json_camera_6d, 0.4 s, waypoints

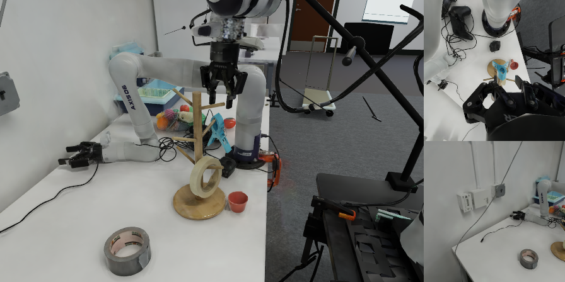R 24 -107 759, -6 91 40, 79 29 -53, 52. Camera 561, 0 -88 -48
{"arm": {"position": [0.024, -0.107, 0.759], "rotation": [0.604, -0.284, 0.745, 0.794, 0.291, -0.533], "gripper": 0.052}}

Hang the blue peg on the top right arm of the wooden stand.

{"arm": {"position": [0.016, -0.055, 0.782], "rotation": [0.613, -0.288, 0.736, 0.787, 0.298, -0.540], "gripper": 0.052}}
